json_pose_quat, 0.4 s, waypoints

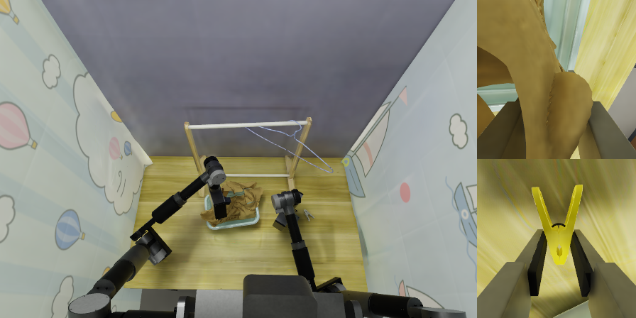R 411 -111 47, 3 2 -100, -86 51 -1, 17. L 392 161 120, -35 -4 -93, -89 -31 35, 13. Camera 58 56 1307, 45 2 -89, 3 -100 -1
{"right": {"position": [0.411, -0.111, 0.047], "rotation": [0.017, -0.495, 0.869, 0.004], "gripper": 0.017}, "left": {"position": [0.392, 0.161, 0.120], "rotation": [0.123, 0.797, -0.576, -0.133], "gripper": 0.013}}

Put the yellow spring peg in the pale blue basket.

{"right": {"position": [0.410, -0.114, 0.110], "rotation": [0.088, -0.301, 0.950, 0.019], "gripper": 0.012}, "left": {"position": [0.393, 0.157, 0.184], "rotation": [0.128, 0.798, -0.576, -0.125], "gripper": 0.000}}
